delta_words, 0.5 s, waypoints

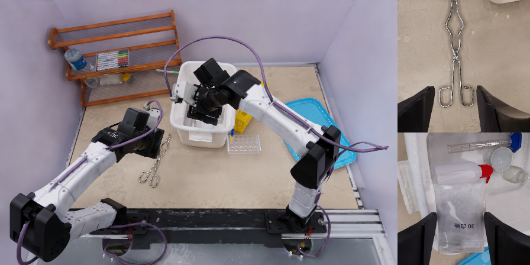R 10 669 462, -42 85 33, 17 -28 95, 55. L -188 771 378, 20 85 48, 94 -2 -35, 50. Camera 898, -2 87 50, 100 2 0

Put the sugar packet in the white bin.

R left 19 up 7 away 27 tipaway 4 ccw 7 tipright 1 close 40 L down 34 near 1 tipnear 1 tipleft 2 close 1
